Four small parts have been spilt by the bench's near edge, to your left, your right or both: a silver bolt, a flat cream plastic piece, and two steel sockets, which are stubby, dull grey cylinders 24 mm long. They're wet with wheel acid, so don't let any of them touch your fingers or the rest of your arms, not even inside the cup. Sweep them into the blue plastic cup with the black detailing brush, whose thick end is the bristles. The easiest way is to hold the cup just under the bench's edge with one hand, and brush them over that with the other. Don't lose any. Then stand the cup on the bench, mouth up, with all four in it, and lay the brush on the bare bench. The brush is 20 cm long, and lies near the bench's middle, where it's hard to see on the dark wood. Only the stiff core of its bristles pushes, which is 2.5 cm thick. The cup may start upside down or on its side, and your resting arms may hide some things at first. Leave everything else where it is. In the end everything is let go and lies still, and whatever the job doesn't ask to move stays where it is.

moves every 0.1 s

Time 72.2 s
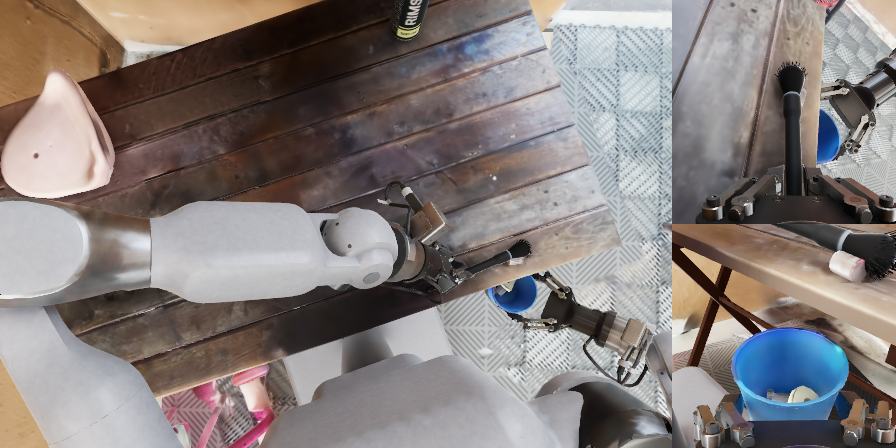C584 R579724245423553535542500591075e624620156 L556694251567573487537452421015e425596259

R502501501e492509494 L505499477e497517501
Re490510493 L504499480e496520500
L505498481
L504499482
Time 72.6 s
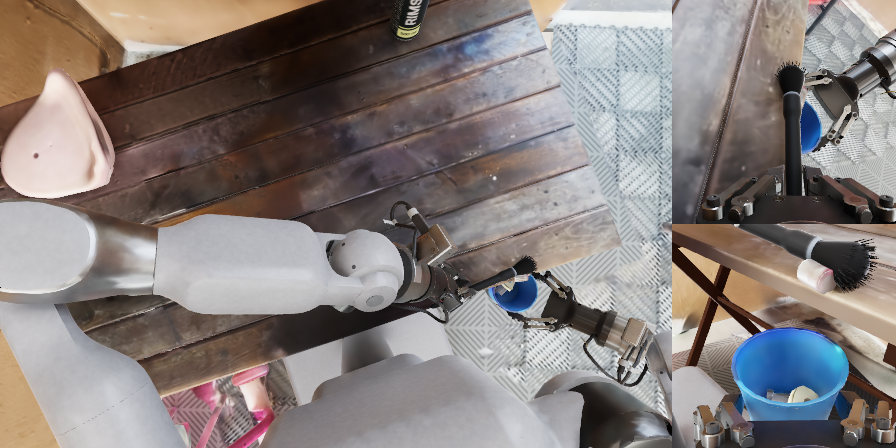C584 R580724246423554536542500591075e622622154 L558694244567573487537452421015e425601259

L504499482
Re491509494 L501491492e494509498
Re489510493 L498483503e489503495
L500486507
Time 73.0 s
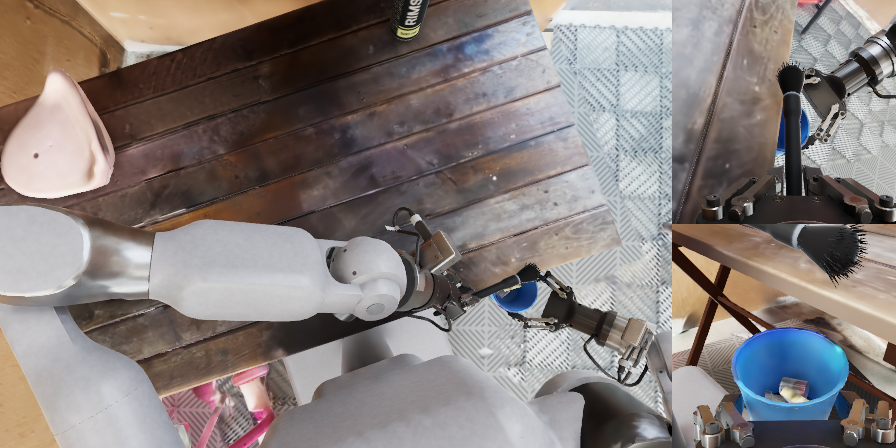C584 R580724245423554535542500591075e620624153 L558690242567573486537451421015e423603258

L499489506
L498489506
L498488509
Re490509494 L498490507
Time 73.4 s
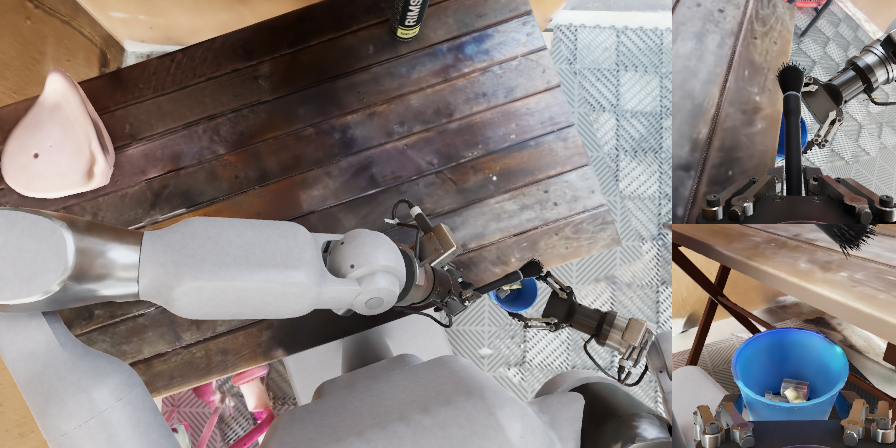C584 R580724245423554535542500591075e620625153 L557686244567573486537451421015e422600257

Re490510494 L499492506
L499494505
L499495505
L499495504e501488499
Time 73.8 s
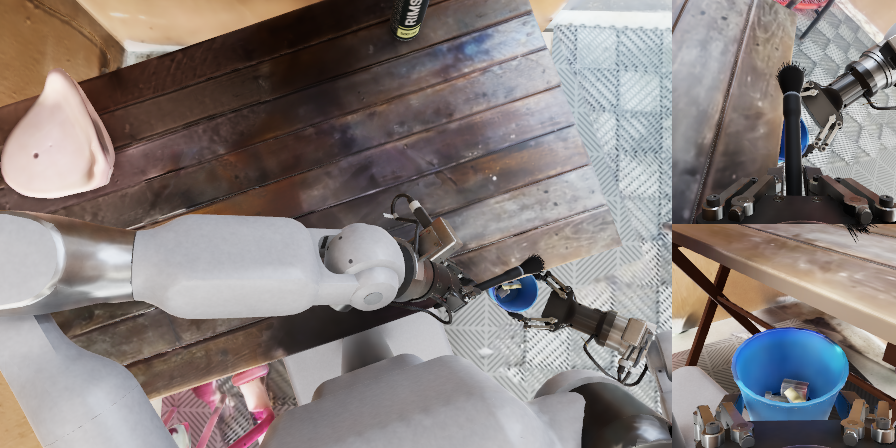C584 R580724246423554536542500591075e618627151 L557684246567573486537451421015e421598257

L499494504e502487499
L498496504
Re493506497 L499497503
Re494506497 L499498502
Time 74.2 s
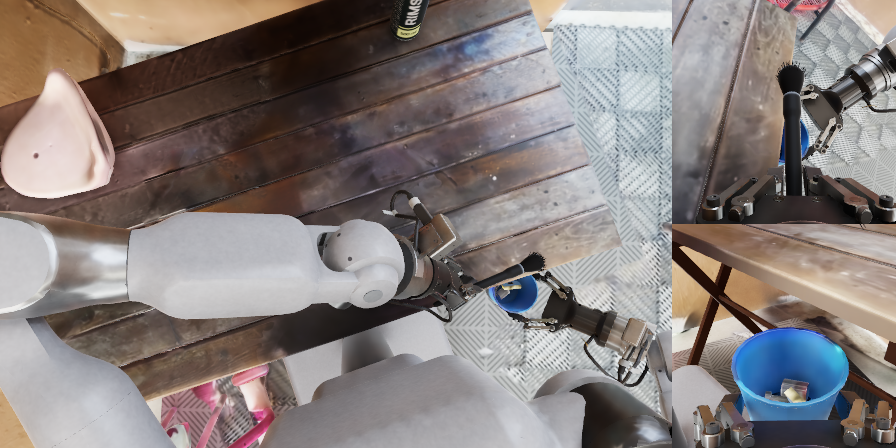C584 R580724245423554535542500591075e617628151 L557683247567573486537451421015e421595257

hold
hold
hold
L496502508502499500490e498498498
L486509526507496501490e490497494
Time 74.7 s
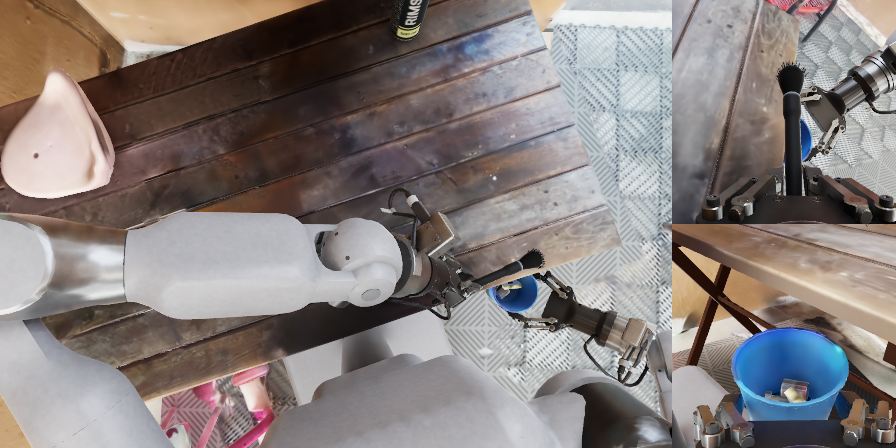C584 R580724245423554535542500591075e616628151 L555683250567573489538454420015e419595255

L471516549513493502490e479496487
L456519564518491502490e471494480
L445519570521490503490e466493475
L438517566521491504490e466494472
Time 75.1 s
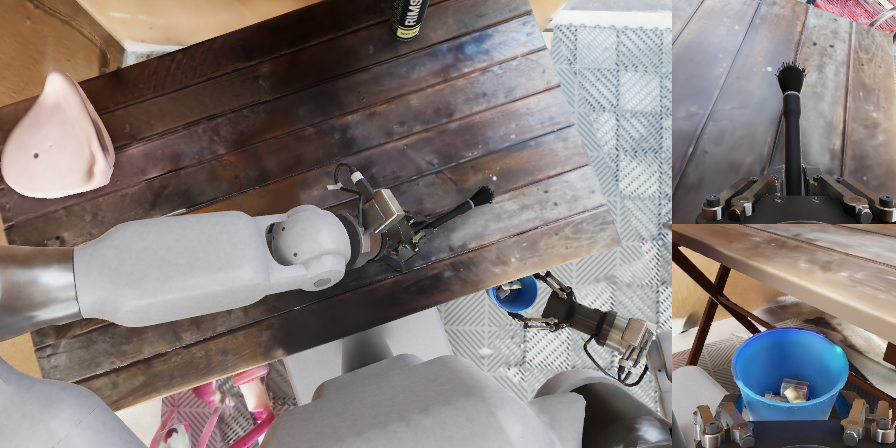C584 R580724245423554535542500591075e616628151 L536690276564575518549479416015e409593247

L439512556519493503490e468495471
L443508545516494503490e472496472
L455505530512495503490e479497477
L473502516508497502490e488498486
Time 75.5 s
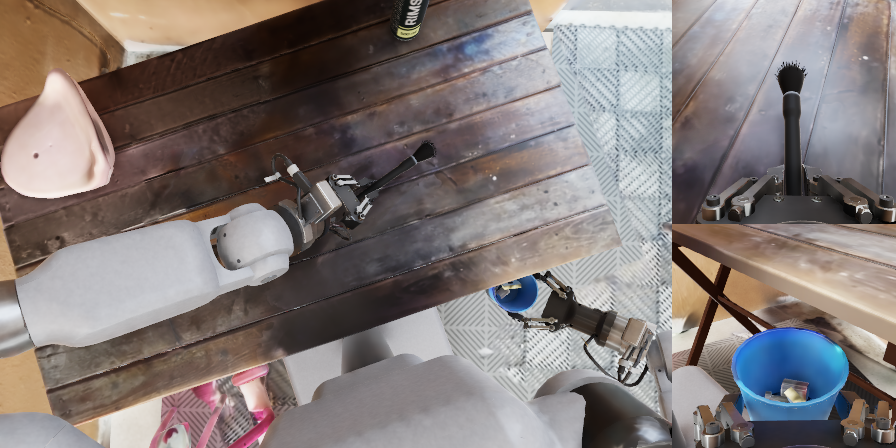C584 R580724245423554535542500591075e616628151 L515693292558572539556499417015e399591237

L490501504503500501490e495499494
hold
hold
hold
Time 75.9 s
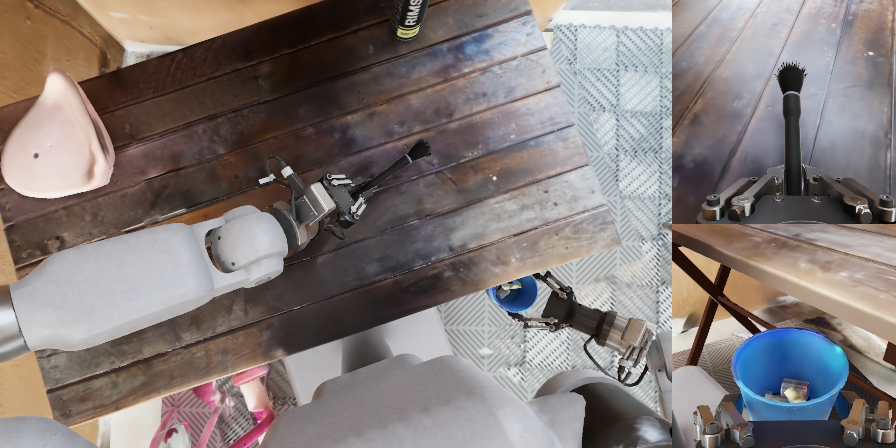C584 R580724245423554535542500591075e616628150 L513693293558572540556501417015e398591236

hold
R504500487
R508499475
R508494476
R506487485
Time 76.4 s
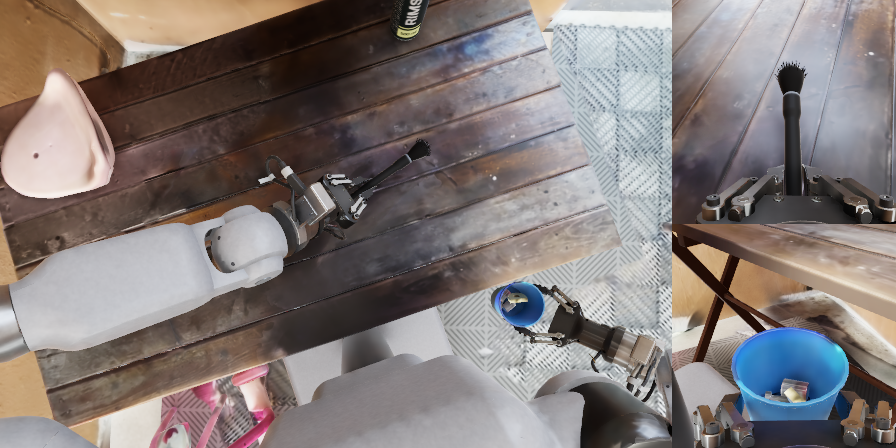C584 R582722238423554535542500591075e614623147 L513693293557571540556501417015e398591235

R502470494
R500457497
R499449498
R498446497
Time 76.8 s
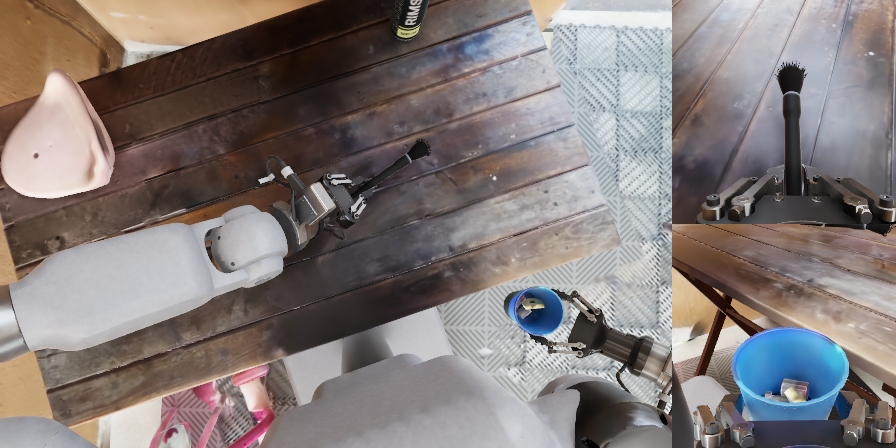C584 R583705237423553536543500590075e612609144 L513693293557571540556501417015e398591235

R498446498
R498446498
R499453497
R499459497e483476494
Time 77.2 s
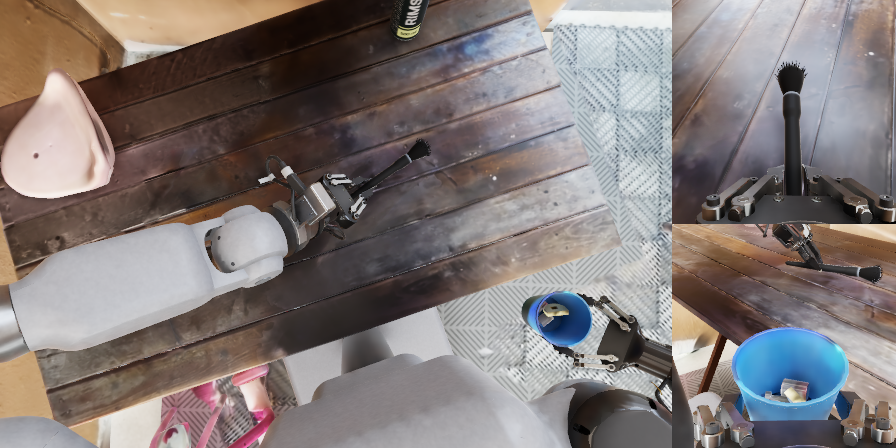C584 R583684236423553536542500591075e608594143 L513693293557571540556501417015e398591235

R499478499e488492495
R499494501
hold
hold
R498500511500501501490e508503504
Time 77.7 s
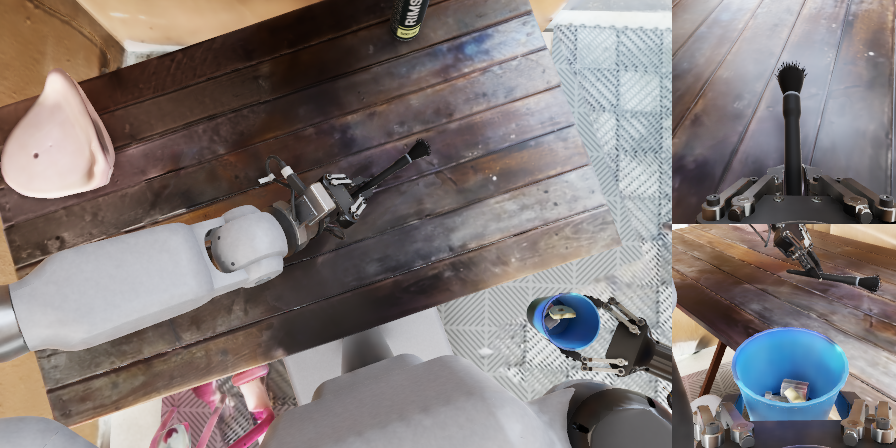C584 R583680237424554536543500590075e607593143 L513693293557571540556501417015e398591235

R494503539500503502490e526511514
R487505568501504502490e545520526
R481506579501504501490e552524536
R479505570501503499490e545522537
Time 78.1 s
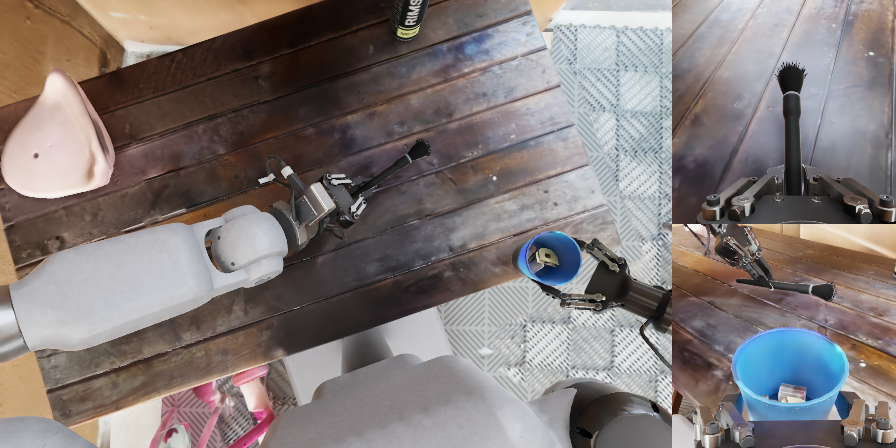C584 R578683264426553541549501587075e621599152 L513693293557571540556501417015e398591235

R484502545e529515526
R492500518e512506512
R498500504
hold
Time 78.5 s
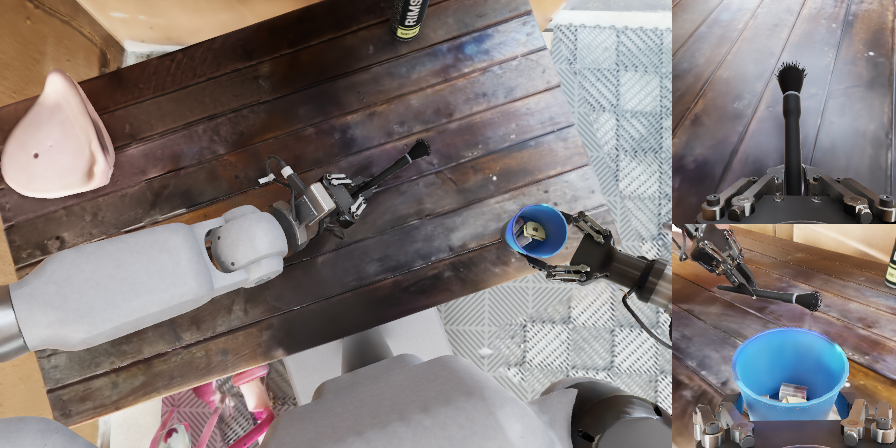C584 R575683272426553542549500587075e628603159 L513693293557571540556501417015e398591236

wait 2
R500508500 L500508500
R500516500 L500516500
R501514501 L500517498
R501509501e497515497 L500512498
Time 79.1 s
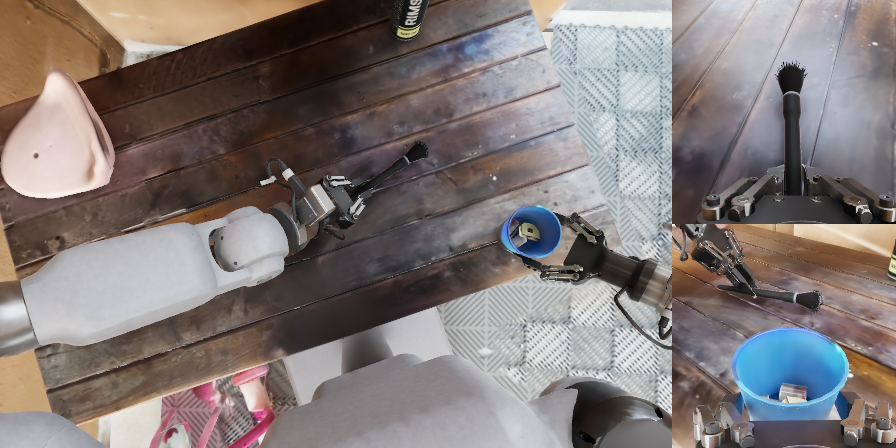C584 R574688271426553541549500587075e629605160 L513697293557571540556501417015e398594237

R501505501e496512495 L501506499
R502501501 L501503499
R502501500499501500514 L501501499500500500526
R502501500499501500514 L501501499500500500526
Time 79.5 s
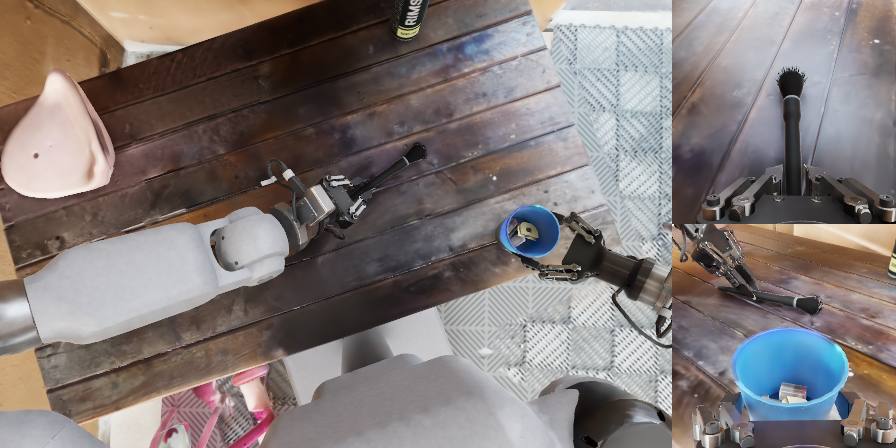C584 R574689272426553542549500587080e628608159 L513698293557571540556501417026e399594237

R502501499500501500512 L501501498499500499521
L501501498499500499506
hold
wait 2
R508495495 L493493496
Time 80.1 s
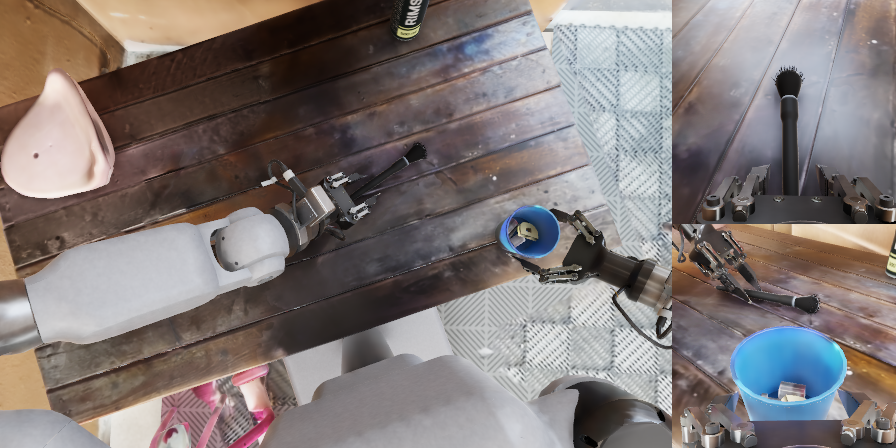C584 R575688271426553542550500587087e627607158 L513698292558571540556500417040e398594236

R515489490 L487485492
R524484487 L482476488
R528481484 L479472485
R527483485e484502485 L481475486
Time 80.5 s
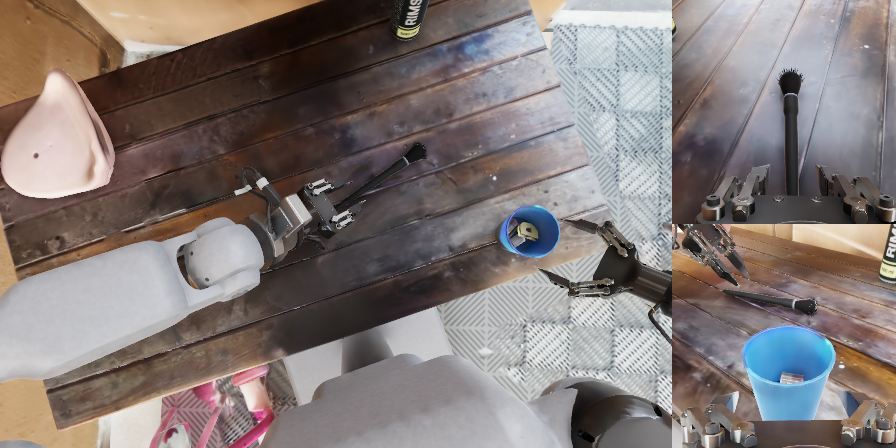C584 R584682265426553542550501587087e624603154 L505689288558571540557500418040e392589226

R522486488e485508486 L484479488
R512491497 L492488493
R504497500 L498495498
L501499498
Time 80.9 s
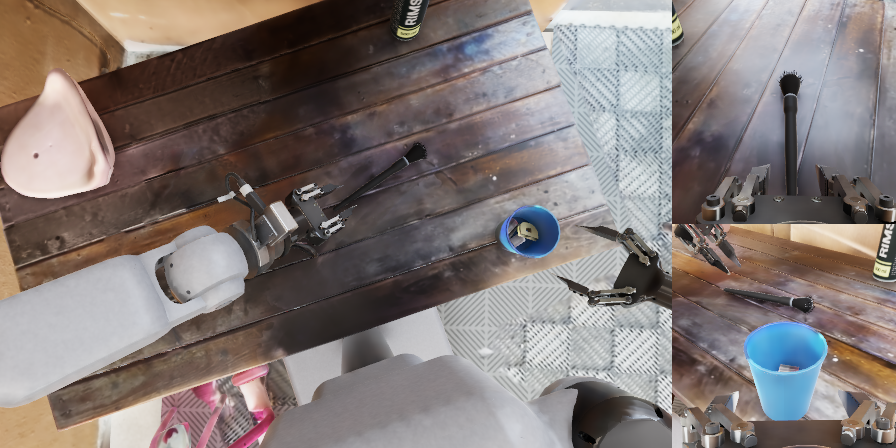C584 R588679263427553542550500587087e620604151 L502685286558571540557500418040e389586220

hold
hold
hold
hold
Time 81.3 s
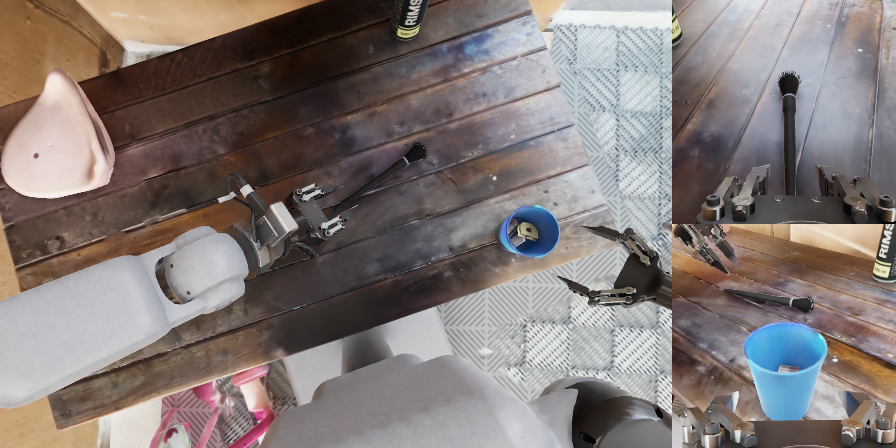C584 R588679264427553542550500587087e620604151 L502685285558571540556500417040e389586220

hold
hold
hold
hold
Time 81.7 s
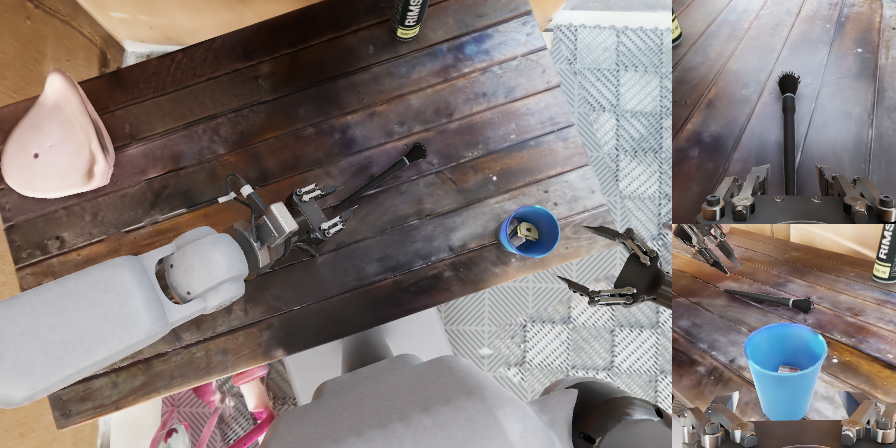C584 R588679264427553542550500587087e620605151 L502685285558571540556500417040e389586220

hold
hold
hold
hold
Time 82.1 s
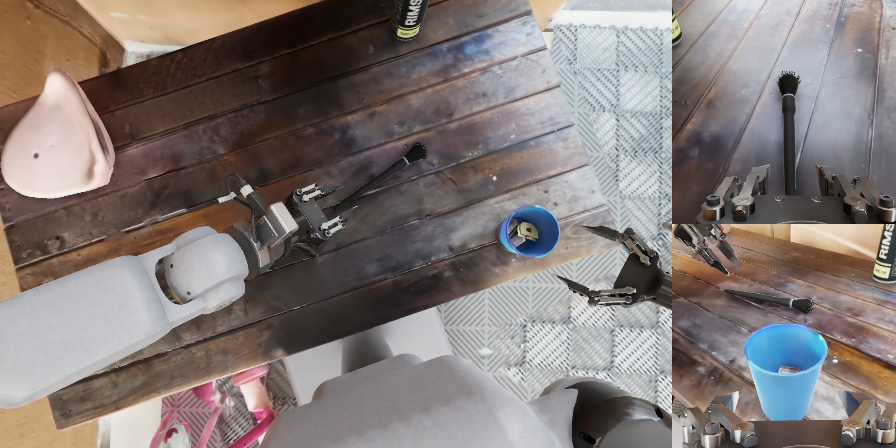C584 R588679264427553542550500587087e620605151 L502685285558571540556500417040e389586220

done
